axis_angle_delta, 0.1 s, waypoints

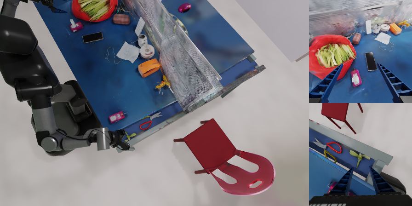R 197 -591 106, 24 -5 -97, -90 -38 -21, 49. L 342 414 342, 74 -30 -60, -38 -92 -1, 101. Camera 333 -798 1320, 15 24 -96, 84 -54 0

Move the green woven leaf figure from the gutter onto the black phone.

right position: 0.8 0.4 -2.6; rotation: -0.58 -0.42 0.70 0.3; gripper: 4.7
